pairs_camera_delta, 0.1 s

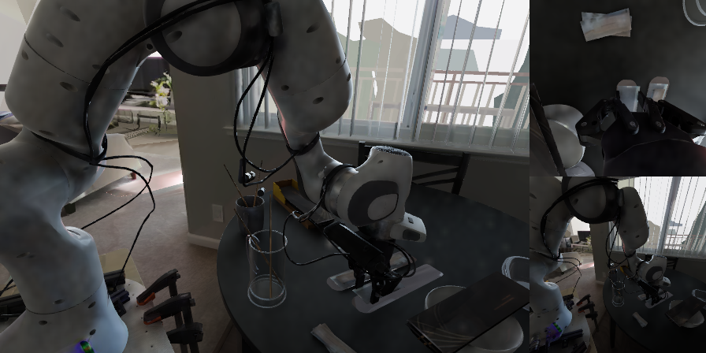R 237 267 712, -1 93 38, -46 -34 82, 45. Camera 562, 1 -92 -39

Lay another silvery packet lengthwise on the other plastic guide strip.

position x=+7 y=+7 z=+7 rotation rx=+1.2 ry=+0.0 rz=-0.1 grip=-40
